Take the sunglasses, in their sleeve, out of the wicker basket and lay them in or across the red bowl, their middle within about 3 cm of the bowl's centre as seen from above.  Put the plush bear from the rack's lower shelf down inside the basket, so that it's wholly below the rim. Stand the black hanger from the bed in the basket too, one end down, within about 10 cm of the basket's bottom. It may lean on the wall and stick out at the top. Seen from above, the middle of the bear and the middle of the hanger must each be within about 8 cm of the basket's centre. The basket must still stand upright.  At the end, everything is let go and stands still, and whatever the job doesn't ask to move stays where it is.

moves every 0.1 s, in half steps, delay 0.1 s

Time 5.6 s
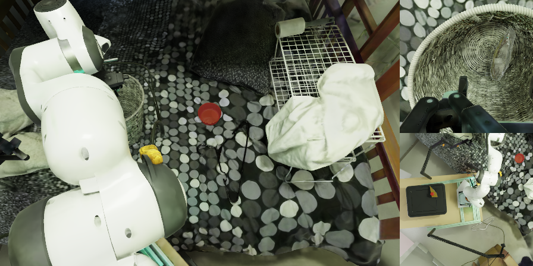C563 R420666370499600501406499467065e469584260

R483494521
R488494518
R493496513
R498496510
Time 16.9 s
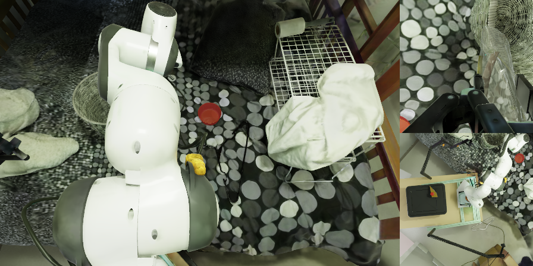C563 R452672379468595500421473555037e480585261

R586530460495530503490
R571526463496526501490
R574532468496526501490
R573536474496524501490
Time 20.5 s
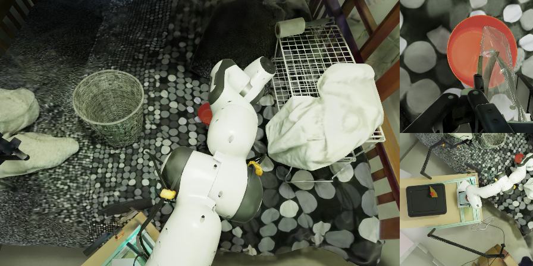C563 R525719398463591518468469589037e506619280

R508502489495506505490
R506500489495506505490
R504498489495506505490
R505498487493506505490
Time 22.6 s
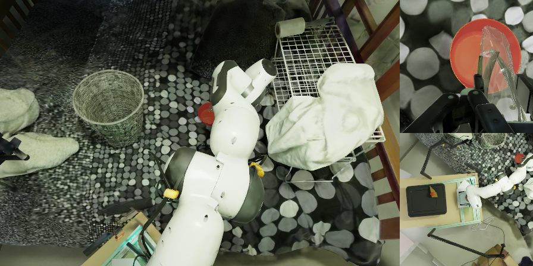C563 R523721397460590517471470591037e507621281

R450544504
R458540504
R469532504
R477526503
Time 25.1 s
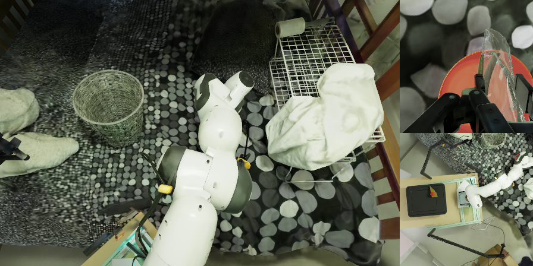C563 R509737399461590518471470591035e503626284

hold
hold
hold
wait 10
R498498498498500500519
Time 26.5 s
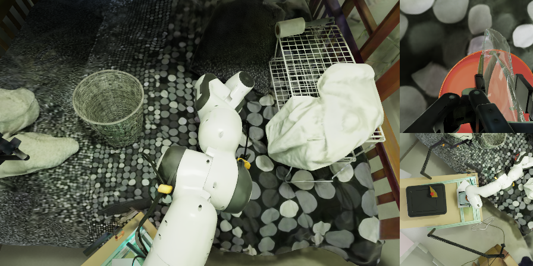C563 R510737399461591518471470591035e503626284

R498498498498500500519
R498498498498500500519
R500498498500500500513
R500498498500500500505
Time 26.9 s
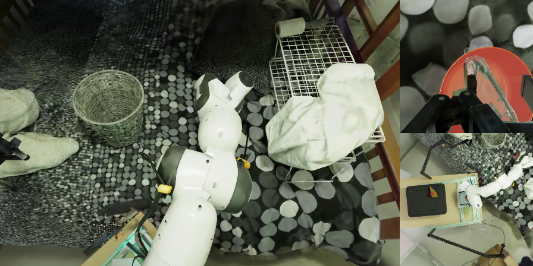C563 R510737399462591518471470591052e503626284

hold
hold
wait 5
R500500500500500500509
R500500500500500500509
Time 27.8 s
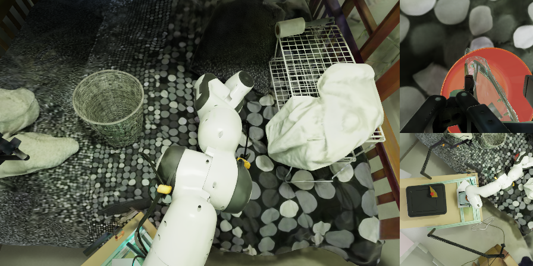C563 R509737399462591518471470591055e503625284

R500500500500500500507
hold
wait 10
R513468495
R527438489
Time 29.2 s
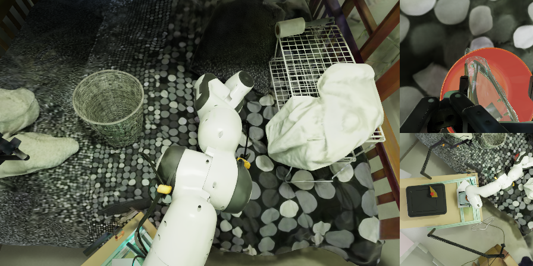C563 R510737399462591518471470591063e503625284

R537410477498498500500
R542394466
R537398448497488495500
R530408433498482491500
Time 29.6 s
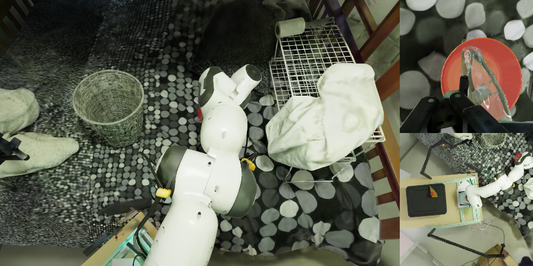C563 R515725397462591518471470591063e503619281

R520426414497472485500
R514438401496464479500
R508448391497460477500
R502454388495458474500
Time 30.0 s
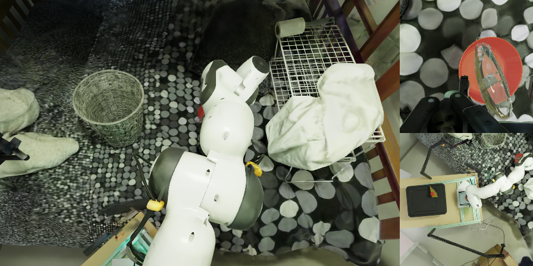C563 R519713388466593514461472588063e503607275

R502464402496464479500
R502466402498462479504
R504466403499460477500
R507470416500464478500
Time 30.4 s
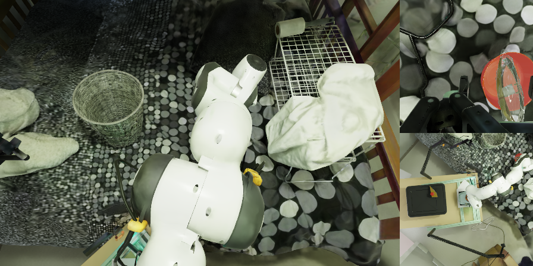C563 R519707375473596507444479580066e499595267

R509466416500464478500
R509464414503462476500
R511468425504464478500
R514468421504464478500
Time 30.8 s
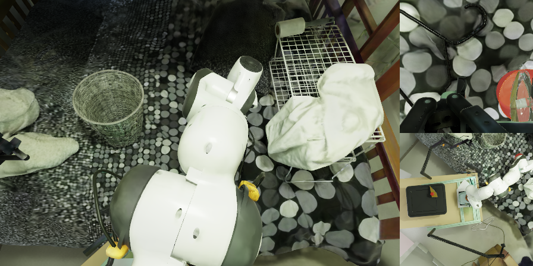C563 R519703364480598502432485572068e495588260

R519466418506462479500
R519472428506466481500
R523472425508466481500
R530470422510466480500
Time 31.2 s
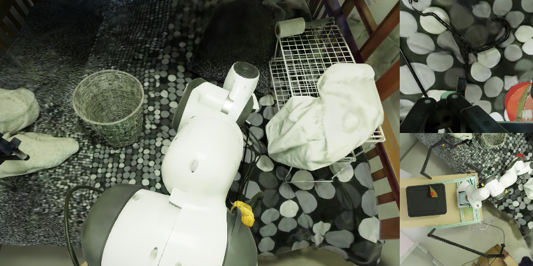C563 R521698351489599501421491560068e490580250

R528474432510468482500
R535474428512468482500
R540474426513466484500
R544474423515466485500
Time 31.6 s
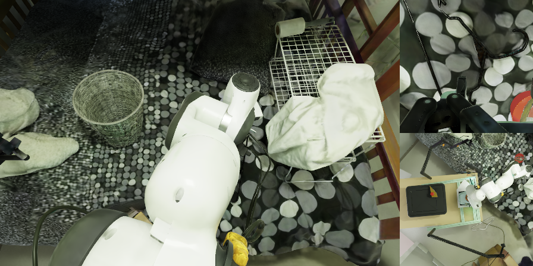C563 R525695340495600504413494549068e486574240

R551474423517466485500
R553474423521468488500
R552476425523470488500
R556478428522470490500
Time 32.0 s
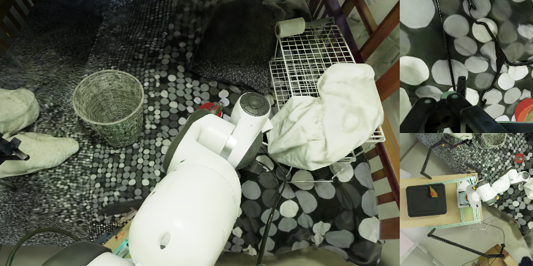C563 R531693329499600509408496539068e482571231

R557478430524470491500
R559478432524470493500
R544482456518478493500
R546482456518478491500
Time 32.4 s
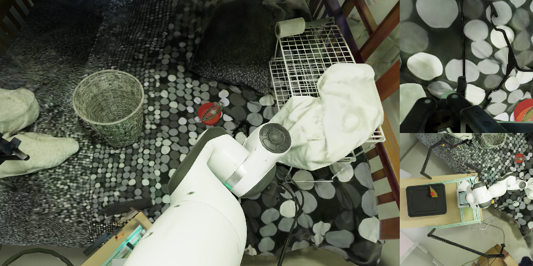C563 R540691315500598520404495526068e478569221

R550482457520476492500
R558480448522474490500
R549482461518478491500
R551480459518478489500
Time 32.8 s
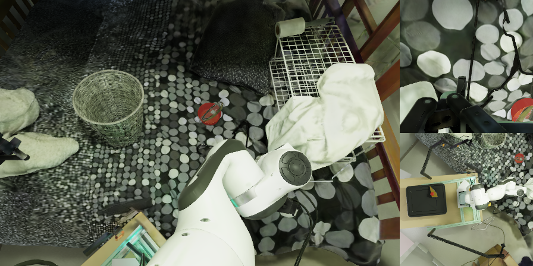C563 R547690306499596528402494518068e477568215

R555480458520476490500
R563480452522474490500
R576480448525474489500
R581480453527474489500
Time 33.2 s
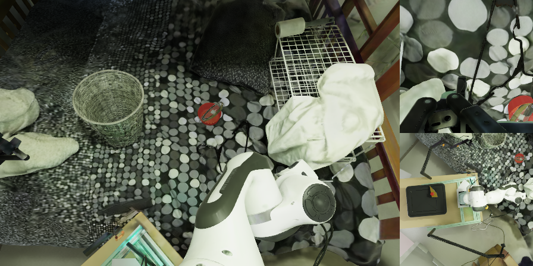C563 R554689297498593536401494509068e477568210

R575480464524476491500
R581482476526476491500
R591480486531476490500
R586482499526478491500
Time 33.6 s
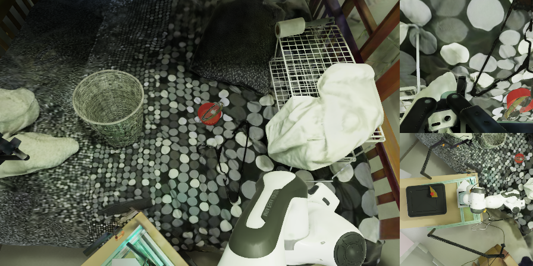C563 R563687288497587548400496501068e479569207

R601488506527480489500
R612496513527480489500
R600500519518484489500
R610506522518486489500
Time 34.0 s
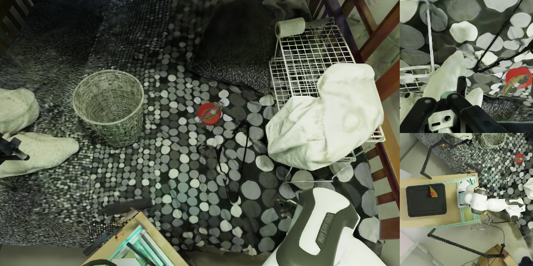C563 R572685286495578563400498494068e484569209

R616510530523486488500
R608510530520486490500
R616516530520488490500
R622518533522488490500
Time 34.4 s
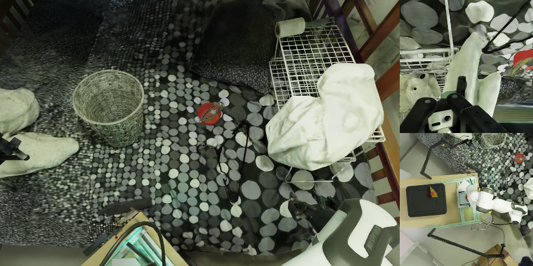C563 R583684289494568573400500491068e492571219

R618518534522488490500
R621524535523488488500
R619526537523490488500
R613528537522490490500
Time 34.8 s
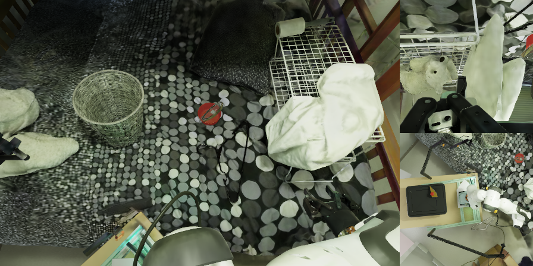C563 R595683292493557582401503490068e502576230

R588528530514490491500
R576528528512490492500
R568522528512490492500
R564516527512490492500
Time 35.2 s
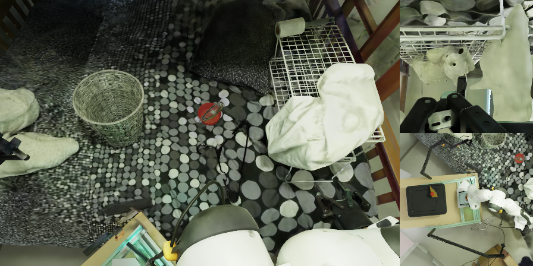C563 R605685295493549587401505490068e512582237

R558518524510490492500
R553520521510492492500
R547520520508492491500
R545520519507492493500
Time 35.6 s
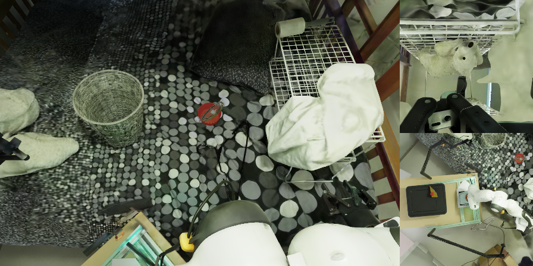C563 R610684297493544590401506489068e517587239

R543518519507492493500
R543518519507492493500
R537518518506492493500
R530518514504492493500
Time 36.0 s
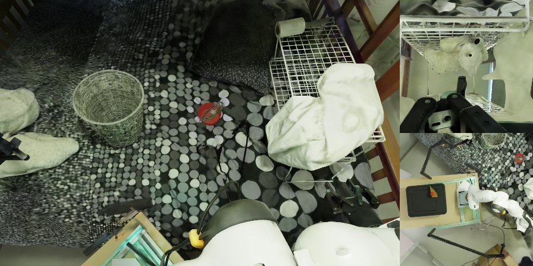C563 R613685298492541591401506489068e520589240

R524518513502494492500
R522516513502494492500
R520516512502494492500
R520516512501494494500
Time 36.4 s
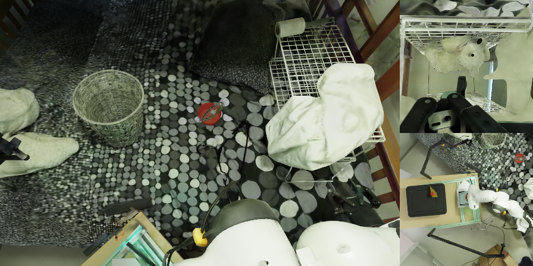C563 R614685298492540591401507488068e521591240

R518516512501494494500
R513512509
R509506504
R504500501
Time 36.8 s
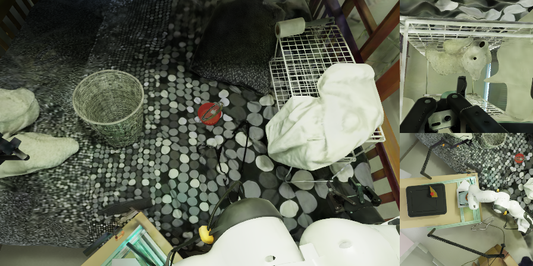C563 R616687300491540591401509486068e523593241

R500494500
R498492500
R496494499
R496494499
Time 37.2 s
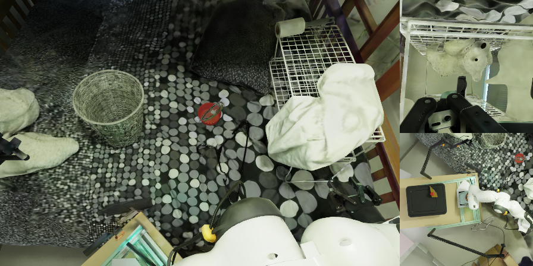C563 R617688300490540591402510485068e524594241

R496496499
R496496499
R496496499
R496496499
R496496499
R496496499
R494496499
R494498499
R495500497
R496500499
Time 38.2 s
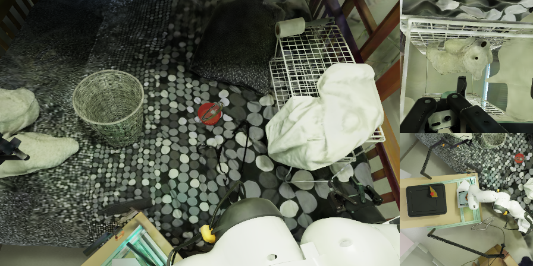C563 R617687300491539591402510485068e524593241

hold
hold
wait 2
R502506529507500497500
R506512560516498493500
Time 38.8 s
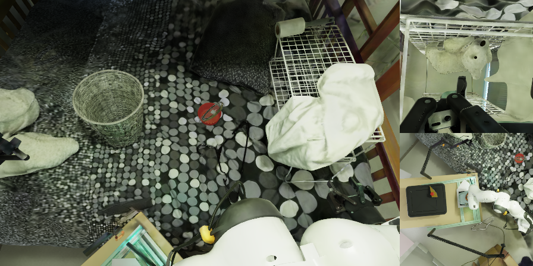C563 R617687300491539592402510486068e524593241

R507512557516498493500
R511522568518496489500
R520530571521496486500
R523528556519496488500
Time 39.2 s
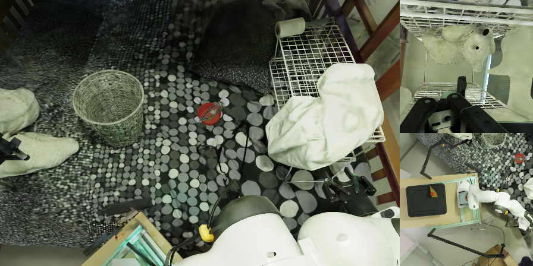C563 R615686309491531595402513486068e524595242

R526530562519496488505
R526530571521494488505
R524530584521494488500
R520536594519494488500
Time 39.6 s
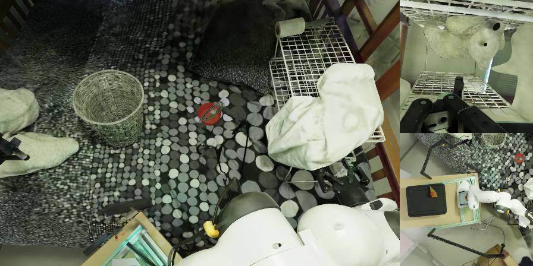C563 R616688319492522597403519488073e527599245

R518534571512494490500
R515536568507496493500
R513536568503498495500
R510538571501498494500
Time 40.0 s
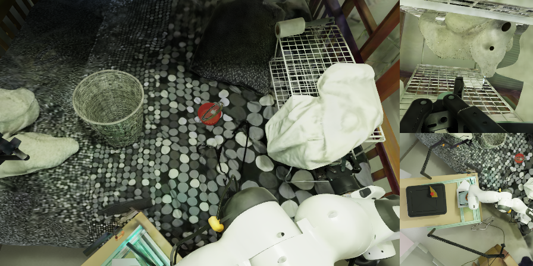C563 R615690330491516598403522487072e530604248

R507542577499498494500
R505544577497500493500
R503544574497502493500e499542547
R507538555497502493500e498536540
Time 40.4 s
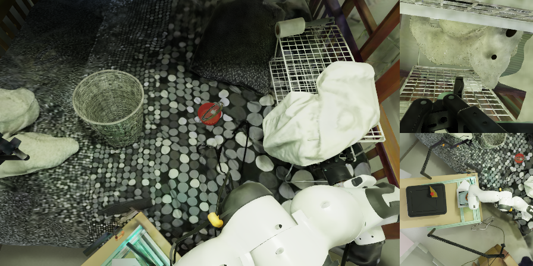C563 R613692340490515598403522487072e530607251

R510534549497506493500
R514534542497508493500
R517530534497508493500
R516530532497506495500
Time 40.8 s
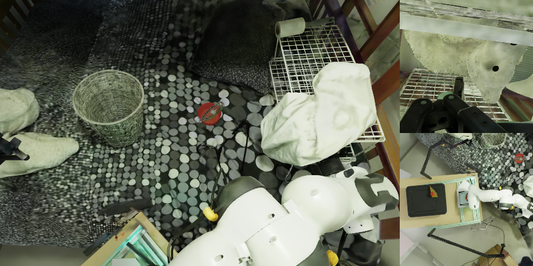C563 R612694347493514599403522490072e528608255

R516528530497504495500
R516528530497504495500
R515526526497504495500
R515528526497504495500e498530530
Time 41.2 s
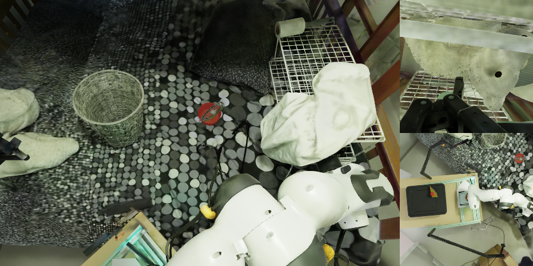C563 R612695349495514599403522492072e527609257

R515528528497502495500e496532532
R514528529497502493500
R513528527497502495500
R514526519497500495460
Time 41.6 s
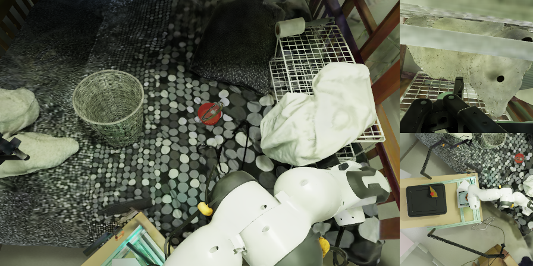C563 R612695352497514599403523494072e526609258

R518526514495500495460
R518526510495500495460
R519524508495500495460
R516526509495500495460
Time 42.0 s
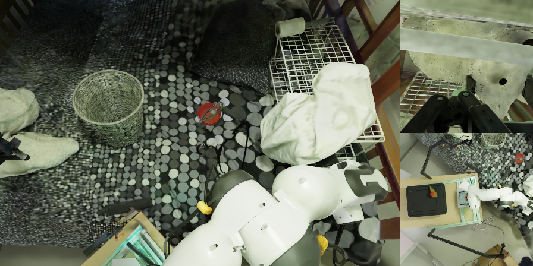C563 R612695353497514599403523494049e526610259

R514526509497500495460
R511526506496500497460
R507524504496500499460
R504524499
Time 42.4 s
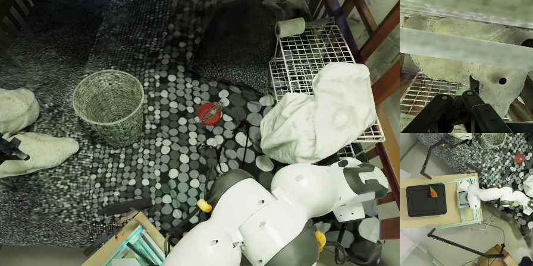C563 R613695354497514599403525494045e526611260

R505522497
R503522496
R503522496
R503522496
R503522496
R503520496
R503520496
R503520496
R503520496
R503520496
R503520496
R506510489500496502490
R512498482502492502490
R515488475505486505490
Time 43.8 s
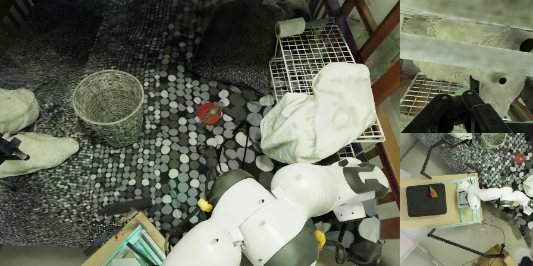C563 R614696355497514599403525493045e527612260

R519480469507482506490
R516474462507480507490
R514468462507480507490
R509466457504478509490
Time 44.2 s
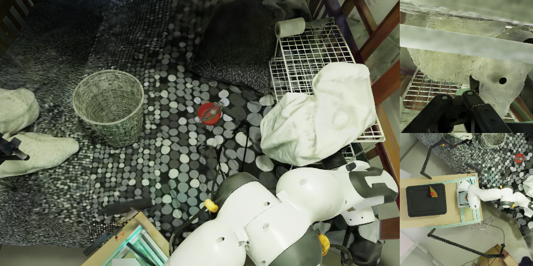C563 R617694351492512599404524489045e529615259

R506464452502478511490
R504468442496478511490
R502472429491478513490
R500476420489480512490
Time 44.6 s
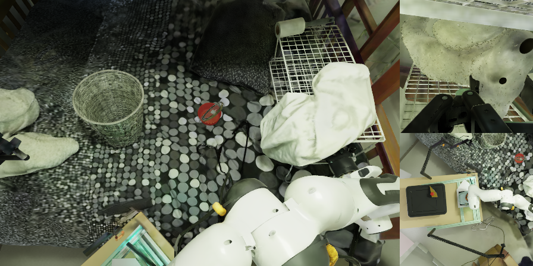C563 R619691345484512598404521482045e533616256

R495476413491480513490
R491474406494482511490
R486472401496482509490
R480470396498484508490
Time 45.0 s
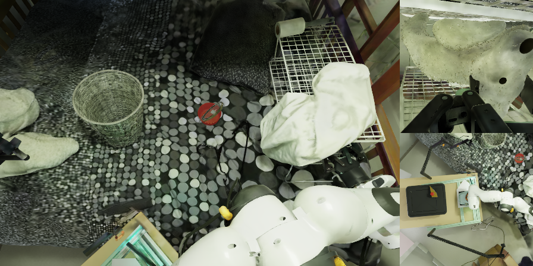C563 R620690333477517596405517474045e535616252

R477466393501484506490
R475466393501488506490
R473466390501490504490
R471466410501492504490
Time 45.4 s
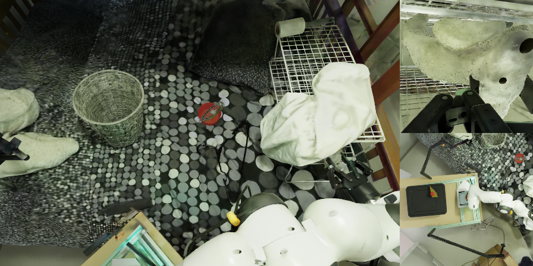C563 R620689319471519594406515468045e537615248

R468466408502492502490
R464466405502492500490
R464466415502494500490
R462464408498496500490
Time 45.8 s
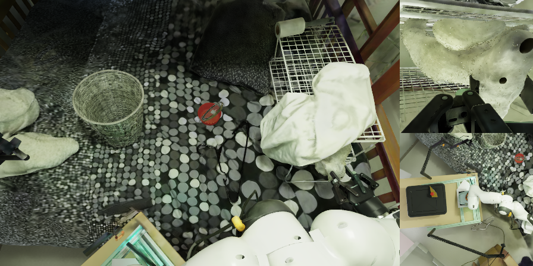C563 R620689307469521593407514466045e538614245

R457462403492498498490
R455462413492498498490
R447460410482500496490
R440462414479502494490
